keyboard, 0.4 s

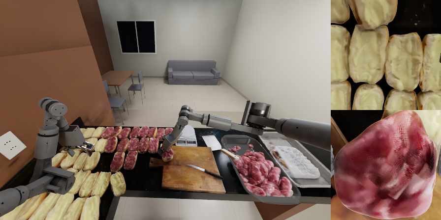R 1 613 462, -24 94 24, 70 -1 71, 77. L -444 536 371, -2 100 3, 100 2 2, 81. Base. Camera 695, 0 55 83, 100 0 0

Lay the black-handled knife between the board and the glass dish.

R> d5 r43 s1 x20
